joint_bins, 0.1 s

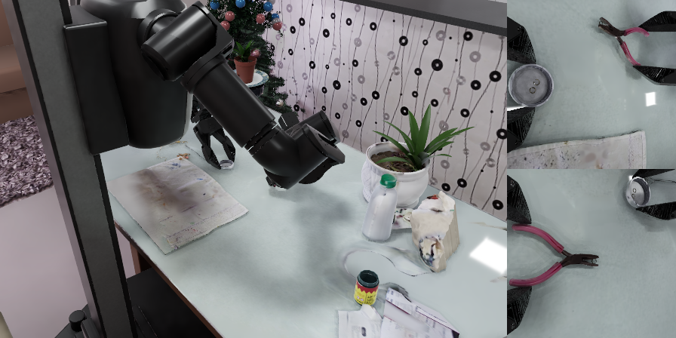R joints -33 -44 61 -101 -12 33 43, 382 -64 14, 5 58 -82, 100 -9 0, 70. L joints 8 47 -24 -108 -2 14 -54, 294 126 12, 5 -70 -71, -100 -8 0, 48. Camera -358 -986 803, 48 70 -53, 82 -57 0

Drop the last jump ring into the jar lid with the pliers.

130 127 128 125 128 128 126 179 128 128 128 128 128 128 128 110
